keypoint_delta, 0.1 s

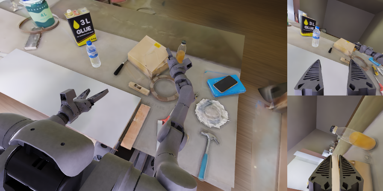R 174 704 832, -16 10 98, 38 93 -3, 31. L -252 693 493, 38 36 85, 90 -34 -26, 119. Camera 836, 0 83 56, 100 -1 0

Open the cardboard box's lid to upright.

R489502492505466495514472508
